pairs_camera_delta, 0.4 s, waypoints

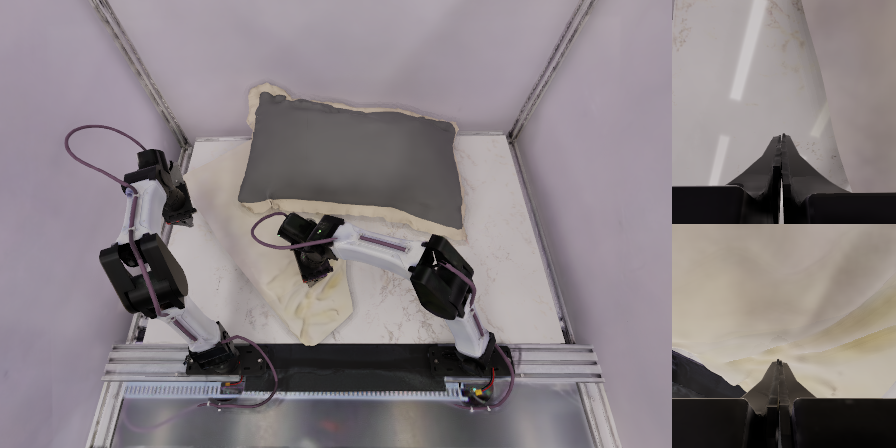R -69 148 941, -26 38 89, 91 -22 36, 0. L -403 -8 994, -7 20 98, 94 -32 13, 0. Camera 977, -4 -49 -87

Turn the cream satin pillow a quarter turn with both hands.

R: position x=-70 y=+47 z=-36 rotation rx=-4.3 ry=+4.9 rz=+13.2 | L: position x=-69 y=-120 z=+89 rotation rx=+12.9 ry=-5.0 rz=+4.0
